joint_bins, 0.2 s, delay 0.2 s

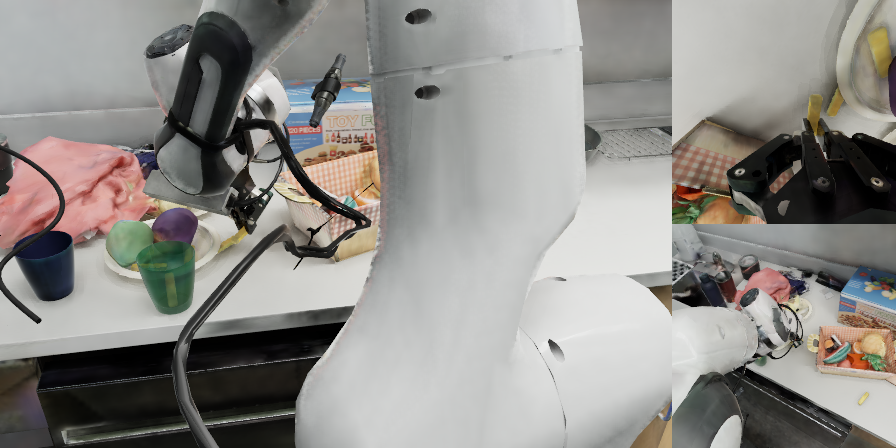R joints 20 18 -1 -122 -37 150 83, 605 173 244, 32 -20 -93, 53 85 0, 12. Camera -262 130 727, 86 -10 -49, -12 -99 0

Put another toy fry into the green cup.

128 128 128 128 128 128 128 1
